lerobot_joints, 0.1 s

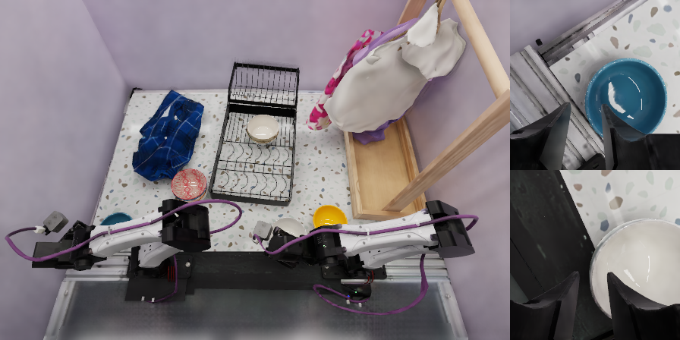R joints 91 63 35 -33 19 18, 35 -73 64, 30 47 -83, 91 -39 11, 33. L joints 99 46 29 -41 35 29, 57 493 85, 50 51 -70, 81 -57 16, 34. Camera -178 4 944, 49 0 -87, 0 -100 0
{"right_j1.pos": 91.5, "right_j2.pos": 62.6, "right_j3.pos": 34.9, "right_j4.pos": -33.4, "right_j5.pos": 18.6, "right_j6.pos": 18.3, "right_grip.pos": 38, "left_j1.pos": 98.6, "left_j2.pos": 45.6, "left_j3.pos": 28.5, "left_j4.pos": -40.9, "left_j5.pos": 35.2, "left_j6.pos": 29.0, "left_grip.pos": 40}

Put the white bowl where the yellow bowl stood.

{"right_j1.pos": 91.2, "right_j2.pos": 62.3, "right_j3.pos": 34.7, "right_j4.pos": -33.3, "right_j5.pos": 18.5, "right_j6.pos": 18.2, "right_grip.pos": 0, "left_j1.pos": 98.6, "left_j2.pos": 45.6, "left_j3.pos": 28.5, "left_j4.pos": -40.9, "left_j5.pos": 35.1, "left_j6.pos": 29.0, "left_grip.pos": 40}
